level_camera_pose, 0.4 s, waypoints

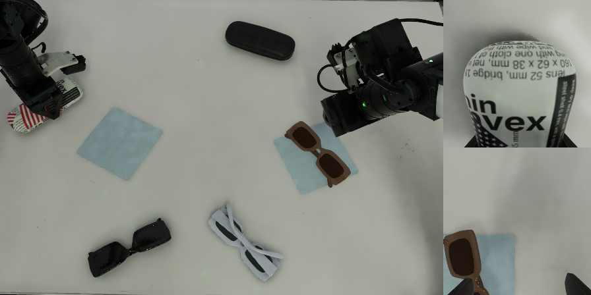R 233 617 387, -9 91 41, 92 -8 39, 78. L -364 691 448, -1 100 -4, 67 -3 -74, 58. Camera 712, 0 89 45, 100 0 0
R558654347491591541592492539078 L409673362499600496567497426058

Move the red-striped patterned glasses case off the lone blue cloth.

R551656342497599513585496552074 L409673364500600498567499425053
